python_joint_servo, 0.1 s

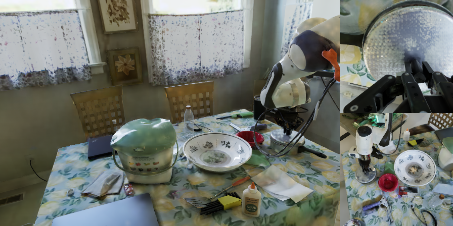R joints -19 36 -35 -110 16 150 39, 383 -552 100, -5 -26 -96, 99 -14 -1, 22. Camera 160 554 629, 64 -68 -37, -75 -66 -7
arm.servo_j([-0.335, 0.632, -0.616, -1.913, 0.281, 2.616, 0.680])
arm.gripper.move(0.022)

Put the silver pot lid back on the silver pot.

arm.servo_j([-0.333, 0.636, -0.614, -1.920, 0.284, 2.623, 0.684])
arm.gripper.move(0.000)
